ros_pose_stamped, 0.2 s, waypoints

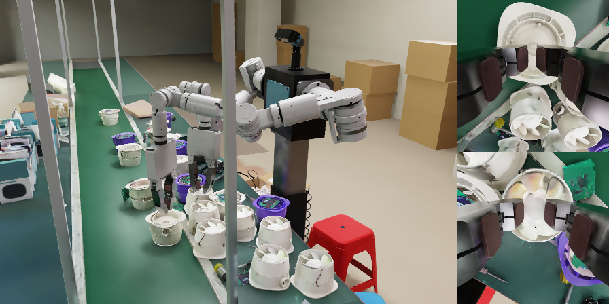R 436 -20 104, 10 9 -99, 58 -81 -1, 43. L 636 153 125, 0 1 -100, -70 -71 0, 24. Camera 901 1618 908, -32 -88 -34, -94 34 0
right_pose: {position: {x: 0.4365, y: -0.0198, z: 0.1039}, orientation: {x: -0.950, y: -0.304, z: -0.061, w: 0.027}}
right_gripper: {position: 0.0426}
left_pose: {position: {x: 0.6355, y: 0.1527, z: 0.1254}, orientation: {x: -0.925, y: 0.380, z: 0.003, w: 0.003}}
left_gripper: {position: 0.0235}

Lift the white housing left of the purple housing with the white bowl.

right_pose: {position: {x: 0.4371, y: -0.0205, z: 0.1017}, orientation: {x: -0.951, y: -0.303, z: -0.060, w: 0.025}}
right_gripper: {position: 0.0403}
left_pose: {position: {x: 0.6357, y: 0.1529, z: 0.1254}, orientation: {x: -0.925, y: 0.380, z: 0.003, w: 0.004}}
left_gripper: {position: 0.0256}
